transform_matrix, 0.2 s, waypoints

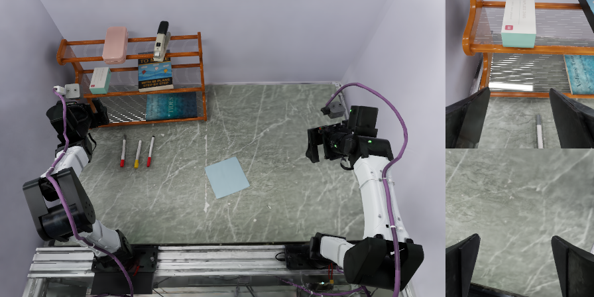R 294 -319 208, 62 17 -77, 27 -96 0, 84. L 466 442 200, 97 8 -21, 8 -100 1, 76. Camera -135 4 952, 50 -1 -86, -1 -100 1
right matrix: 0.737 0.271 0.620 0.294 0.208 -0.963 0.174 -0.319 0.643 0.001 -0.766 0.208; gripper: 0.084
left matrix: 0.211 0.084 0.974 0.466 0.032 -0.996 0.079 0.442 0.977 0.015 -0.213 0.200; gripper: 0.076

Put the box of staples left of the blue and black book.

right matrix: 0.737 0.270 0.620 0.294 0.209 -0.963 0.172 -0.319 0.643 0.002 -0.766 0.208
left matrix: 0.207 0.080 0.975 0.466 0.024 -0.997 0.076 0.443 0.978 0.007 -0.209 0.201
